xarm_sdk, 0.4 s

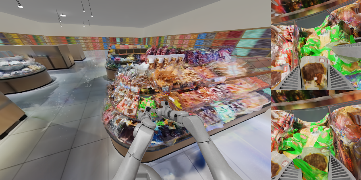R 608 -169 960, 77 31 -57, 26 -95 -17, 66. L 556 -59 966, 83 -4 -56, -19 -96 -21, 65. Base. Camera 53 25 1551, 84 -1 -55, 0 -100 1
right.set_servo_cartesian([607.6, -169.2, 959.9, -163.3, -53.8, 1.5])
right.set_gripper_position(465)
left.set_servo_cartesian([555.7, -58.5, 966.4, -159.2, -53.1, -27.9])
left.set_gripper_position(457)
base.move(0.0, 0.0, 0.0)

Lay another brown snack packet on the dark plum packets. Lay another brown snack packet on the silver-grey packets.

right.set_servo_cartesian([608.3, -170.4, 978.0, -163.1, -53.8, 1.5])
right.set_gripper_position(454)
left.set_servo_cartesian([552.6, -63.7, 983.2, -159.6, -52.9, -27.7])
left.set_gripper_position(447)
base.move(-0.1, 0.0, 0.0)
